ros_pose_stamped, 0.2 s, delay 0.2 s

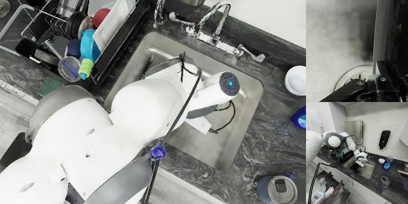R 573 -185 -28, -1 27 -96, 3 96 27, 10. Camera 255 -222 943, 26 15 -95, 48 -88 0
pose: {position: {x: 0.5730, y: -0.1846, z: -0.0283}, orientation: {x: -0.016, y: -0.990, z: -0.139, w: 0.010}}
gripper: {position: 0.0096}

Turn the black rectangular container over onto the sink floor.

pose: {position: {x: 0.5780, y: -0.1745, z: -0.0750}, orientation: {x: -0.010, y: -0.980, z: -0.199, w: -0.001}}
gripper: {position: 0.0000}
